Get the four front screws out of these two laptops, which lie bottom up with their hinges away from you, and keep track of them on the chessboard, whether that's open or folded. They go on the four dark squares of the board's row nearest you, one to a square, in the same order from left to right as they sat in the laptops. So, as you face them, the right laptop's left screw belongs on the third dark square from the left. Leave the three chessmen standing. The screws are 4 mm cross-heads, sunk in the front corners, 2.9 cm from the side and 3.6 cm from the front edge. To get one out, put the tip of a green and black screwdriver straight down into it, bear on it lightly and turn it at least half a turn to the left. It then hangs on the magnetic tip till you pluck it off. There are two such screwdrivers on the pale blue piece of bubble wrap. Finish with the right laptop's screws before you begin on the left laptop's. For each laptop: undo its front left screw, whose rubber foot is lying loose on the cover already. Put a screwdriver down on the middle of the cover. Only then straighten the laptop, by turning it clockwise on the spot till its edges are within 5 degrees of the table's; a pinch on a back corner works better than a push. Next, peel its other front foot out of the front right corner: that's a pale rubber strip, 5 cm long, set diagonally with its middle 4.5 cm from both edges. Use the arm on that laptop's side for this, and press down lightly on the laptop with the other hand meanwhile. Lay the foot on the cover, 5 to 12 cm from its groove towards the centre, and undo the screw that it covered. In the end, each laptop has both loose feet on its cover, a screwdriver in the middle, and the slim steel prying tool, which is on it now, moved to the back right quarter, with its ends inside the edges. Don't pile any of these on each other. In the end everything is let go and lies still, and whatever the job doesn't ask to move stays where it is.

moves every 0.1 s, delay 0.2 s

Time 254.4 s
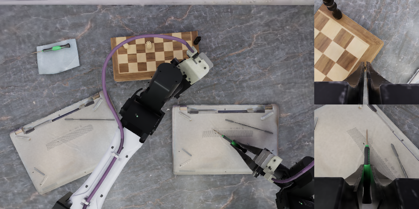C592 R557673215423532555557496582011 L521666270560560553567499426003

R499513497497502499490 L495499516505490498500
R499511497497502499490 L495501513504492498500
R499511497497502499490 L494504511503492499500
R499511497497501499490 L493507510502492500500
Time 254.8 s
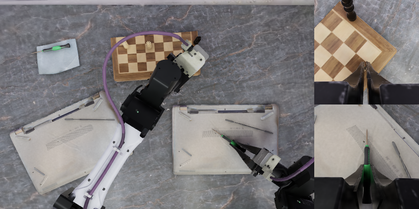C592 R557675215423532555557496582011 L520667274557558558572499431003

R499511498497501499490 L492509508501492500500
R499510498497501499490 L492510508501492501500
R500507498 L492509508501493501500
R501503499 L492507508501493501500
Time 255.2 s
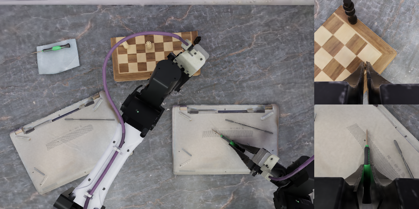C592 R557676214423533555557497582011 L521667275557557559572499431003

R501502499 L492506508501493501500
R501502499 L492504508502493500500
R501502499 L493503507502493500500
R501502499 L494503506501495500500
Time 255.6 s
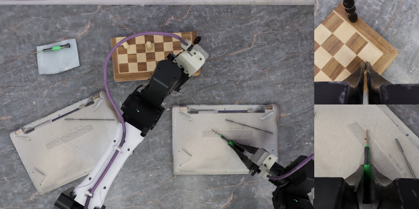C592 R557677214423534555557497582011 L520668275556557560573499432003

R501502499 L496496505501496500500
R501502499 L497497502
R501502499 L499497501
R501502499 L500497500
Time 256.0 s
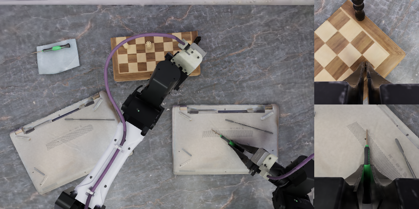C592 R557677214423534555557497582011 L519670276553557563577500436003

R501502499 L501497500
L501497499
L501497499
L501497499
L501497499
L501497500
L501497499
L501497499
R500501500499500500516 L501497499500501500514
R500500500499500500516 L501497500500501500506
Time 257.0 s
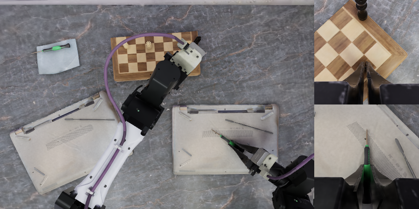C592 R557677214424534555558497582011 L518670276552557563577500437003

R500500500499500500514 L501497499
R501500502 L502498499
R502499503 L502499500
R502499503
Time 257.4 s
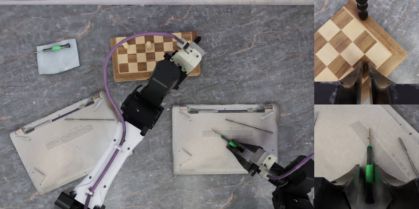C592 R556677213423534554557499582026 L518669276552558563577500437008

R502499503 L502499500
R501498501500501500500
R501497499498501500500
R500490499 L500500500
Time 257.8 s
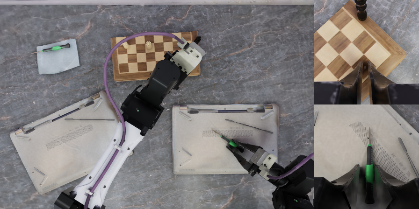C592 R556677213423534554557499582026 L518669276552557563577499436008

R500484498 L499500499
R500477500 L499496498499500500500
R500470504 L498492497498499500500
R500467510506499500500 L493485498495495498500
R501466514509498500500 L487478499493490496500
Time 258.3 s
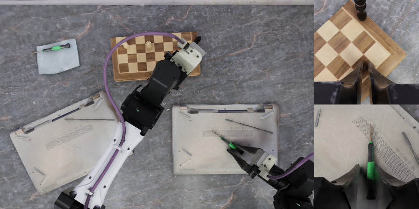C592 R557677211425538553559504581026 L518669276552558563577499436008

R500471513510498500500 L469478503487479491500
R500475513509498501500 L451479506481468488500
R500477513510498501500 L431479509477458484500
R500477514510498500500 L417478510475451483500
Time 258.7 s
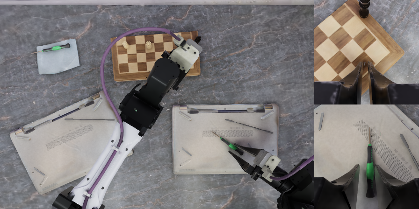C592 R557674211425540553560505580026 L516668275550561562581492442008

R500477514510497500500 L412483507474447482500
R499477514510497500500 L413489505474446481500
R499478512509498501500 L415498501475446481500
R498484507507498501500 L416503499475446481500
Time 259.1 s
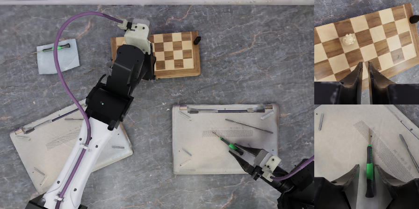C592 R558673211425539554560503580026 L494663280534567566594468484008

R497490503505498502500 L417504499477445481500
R497495502503498502500 L417502500479444481500
R498498501 L417502500482444481500
L418502499483443481500
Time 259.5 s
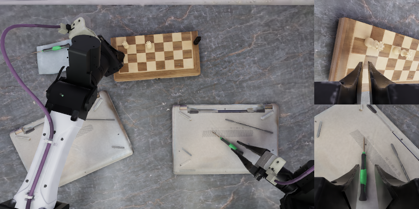C592 R557668214425535556559498581026 L467665282513578561576453544008

R500502500 L419504500485443481500
R500503499 L420506500486443482500
R501503499 L423509502488445483500
R501503499 L425514504489447484500
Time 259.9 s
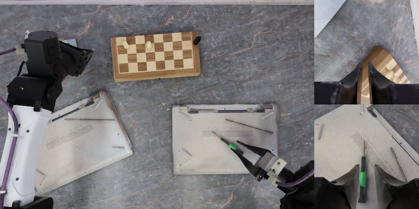C592 R557667214424533555558497581026 L446667283501585553539451578008

R501504499 L438526503490457488500
R500503499 L450537500489466491500
R500502499 L470537496490479496500
L482528497492488499500
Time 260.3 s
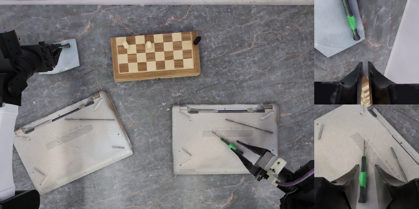C592 R557668214424534555558498582026 L422667287492588547488452587008

L492518496495494501500
L495511496496496502500
L495512494496497502500
L495511494496497502500
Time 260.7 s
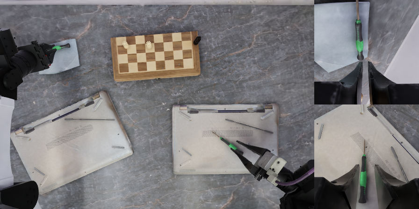C592 R557668214424534555558498582026 L419672288491589544480455587008

L495511494496497502500
L496511494496497502500
L496511494496497502500
L496511493496498502500
L497511494496499502500
L498510494496500501500
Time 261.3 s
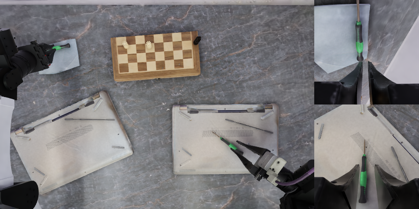C592 R557668214424534555558498582026 L418672287490590543479455587008

L500509495497500501500
L500506497
L501502499
hold
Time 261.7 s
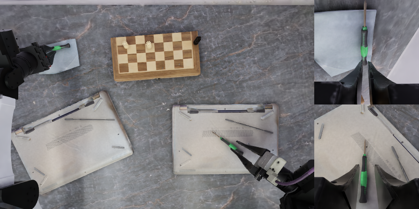C592 R557668214424534555558499582026 L417674286488591540478458588008

hold
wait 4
L502501502500502499512
L502503503500503499512
L502507506500504499509
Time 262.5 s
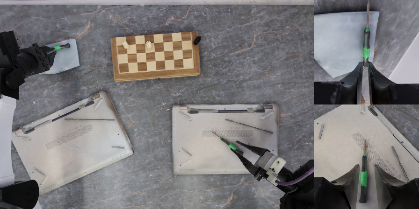C592 R557668214424534555558499582026 L417675286488591540478458588009

L502507509501505498500
L502505511502505498500
L501502511503504498500
L501500510503503499500
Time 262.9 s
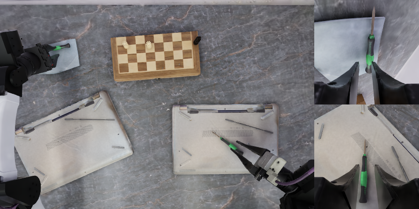C592 R557668214424534555558499582026 L417679286488592538479460589019

L500500510503503499500
L500501510503503499500
L499501508503502499500
L499501506502502499500
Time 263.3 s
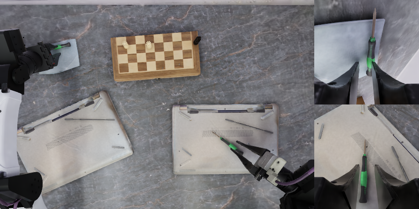C592 R557668214424534555558499582026 L418681288489591539480460589019

L500501505502502499500
L499501504
L499501504
L499501504
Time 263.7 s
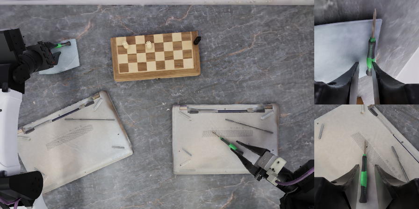C592 R557668214424534555558499581026 L418681289489591540480459589019

L500501503
L501501502
hold
hold
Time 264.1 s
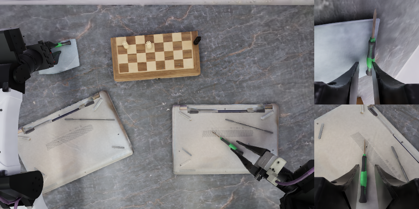C592 R557668214424534555558498581026 L418681289490591541481458589019

hold
hold
hold
L500498497498500500500
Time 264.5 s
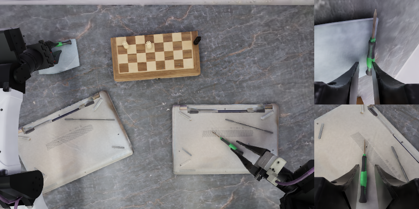C592 R557668214424534555558498581026 L418681290491591541482458589019

L500495495
L500487495
L500478495
L500471497501500500500
L499467500503500500500
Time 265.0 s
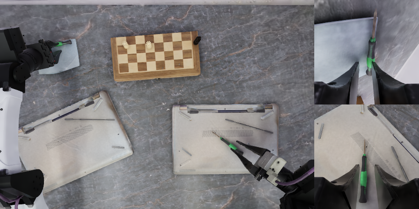C592 R557668214424534555558498581026 L418681290491591541482458589019

L500475498
L499474499503499501500
L499474501504499501500
L499476502504499501500
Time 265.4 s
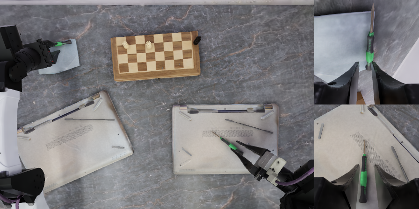C592 R557668214424534555558498581026 L419678289491591540483459590019

L499475502505499500500
L499475503505500500500
L498475504506500501500
L496476505507501501500
L491478505508501501500
L486480505508502501500
L481479505509501501500
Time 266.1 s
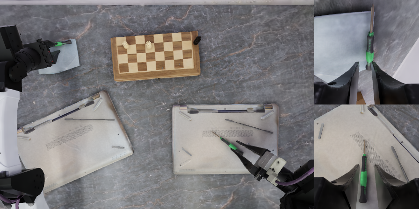C592 R557668214424534555558498581026 L419678289492591540483459590019

L478478505509501501500
L482478503507500501500
L486478502506500501500
L491479502505500501500
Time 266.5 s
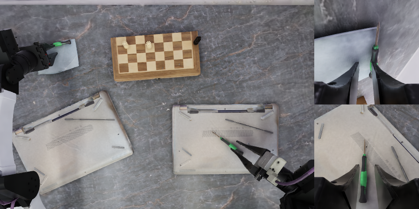C592 R557668214424534555558498581026 L414681288493591541484459590019

L495479501505500501500
L496478501505500501500
L496477501505500501500
L496477501504499502500
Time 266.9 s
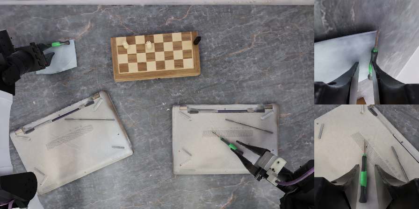C592 R557668214424534555558498581026 L412681288492591542485457589019

L496477501504499501500
L496478502504499501500
L497483502503499501500
L498491501
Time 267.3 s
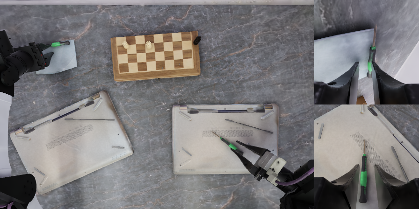C592 R557668214424534555558498581026 L412679288492590543485456589019

hold
L500506499
L500506499
L500506499
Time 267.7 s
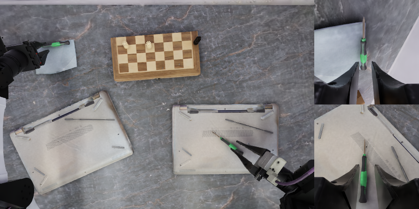C592 R557668214424534555558498581026 L412674288492588546485453587019

L500505500
L500505500
L500504500
L500504500
L501504500
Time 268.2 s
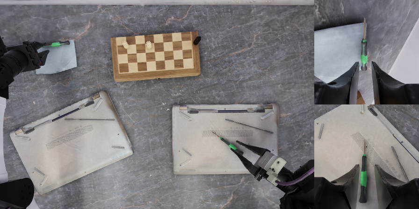C592 R557668214424534555558498581026 L411674288491589546485453587019

L501504500
L500505501500502499500
L499507501500503499500
L498509502500504499500
L496512503500505499500
L495515504500504499500
L496518506499503498500
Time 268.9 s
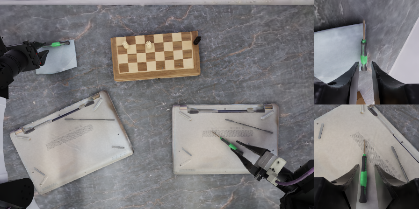C592 R557668214424534555558498581026 L411674289491588546487453587019

L498519507499503498500
L501517508500503498500
L502514506500502498500
L502510507
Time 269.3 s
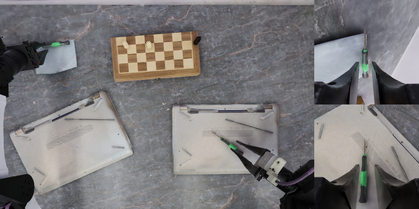C592 R557668214424534555558498581026 L409679290491589545488454588019

L501508507
L501508507
L502507505
L502505506
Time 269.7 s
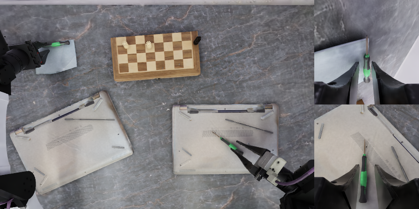C592 R557668214424534555558498581026 L409680290491589545488454588019

L502504506
L502504506501502498500
L502504504
L502505503
